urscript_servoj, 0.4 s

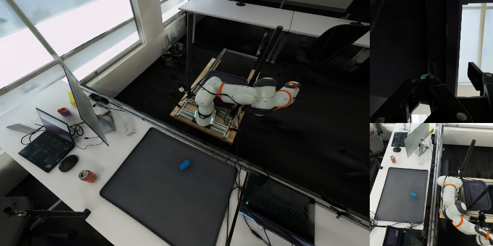R joints 85 70 52 -87 9 65 -37, -357 247 200, 13 -99 0, 1 0 100, 46. Camera 689 177 1027, -49 -26 -83, -46 89 0
servoj([1.4842, 1.2150, 0.9026, -1.5133, 0.1631, 1.1309, -0.6475])
rq_move(122)

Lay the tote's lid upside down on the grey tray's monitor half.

servoj([1.4461, 1.1861, 0.9088, -1.5831, 0.1899, 1.1776, -0.6478])
rq_move(120)
